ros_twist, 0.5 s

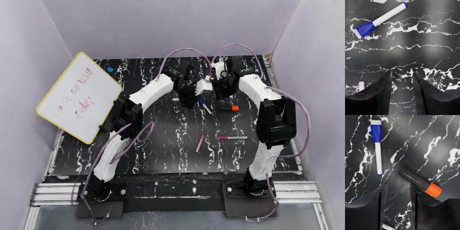R 422 -215 108, 42 27 -87, 53 -85 -1, 34. L 385 -77 96, 0 -60 -80, -100 -3 3, 30. Camera -192 24 970, 51 -1 -86, -1 -100 0

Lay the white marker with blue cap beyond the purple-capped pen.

right_twist: {linear: {x: -0.001, y: 0.071, z: -0.043}, angular: {x: 0.00, y: 0.01, z: 0.01}}
right_gripper: {position: 0.034}
left_twist: {linear: {x: 0.074, y: 0.073, z: -0.020}, angular: {x: -0.09, y: -0.01, z: 0.01}}
left_gripper: {position: 0.031}
